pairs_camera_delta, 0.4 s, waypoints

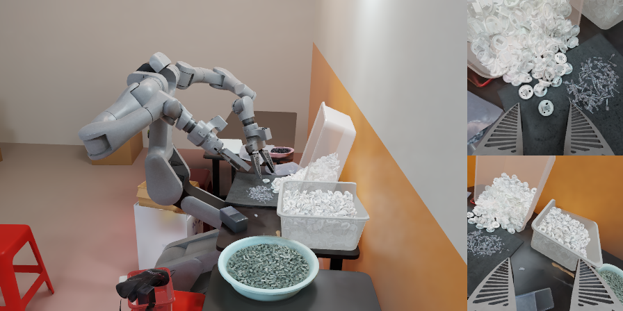R 33 45 1640, 76 61 20, 26 0 -97, 119. L 150 82 2029, 32 95 5, -67 26 -70, 89. Camera 819, 0 -94 -34

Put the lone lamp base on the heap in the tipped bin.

L: position x=+0 y=+6 z=+1 rotation rx=-0.3 ry=+0.1 rz=+0.2 grip=-32
